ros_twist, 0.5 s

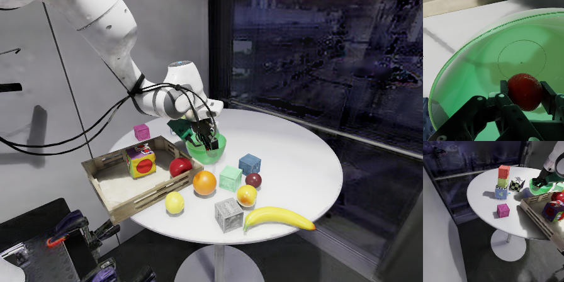R 665 24 26, 28 -7 -96, 25 97 0, 41. Camera 178 -490 459, 60 64 -48, 72 -69 -1

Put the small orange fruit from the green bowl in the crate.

twist: {linear: {x: -0.090, y: 0.011, z: 0.172}, angular: {x: 0.00, y: 0.00, z: 0.28}}
gripper: {position: 0.001}
